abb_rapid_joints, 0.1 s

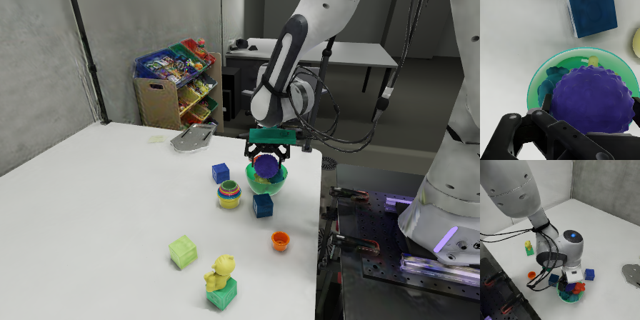R joints -13 27 -11 -137 17 164 42, 436 -215 114, 0 0 -100, 98 18 0, 87. Camera 326 550 640, 21 -81 -54, -97 -26 0
MoveAbsJ [-13.1,27.3,-10.6,-137.5,16.8,163.7,41.9], vmax, fine, tool0;
g_MoveTo 87.0;

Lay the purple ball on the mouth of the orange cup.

MoveAbsJ [-13.1,27.4,-10.6,-137.4,16.9,163.7,41.8], vmax, fine, tool0;
g_MoveTo 87.5;
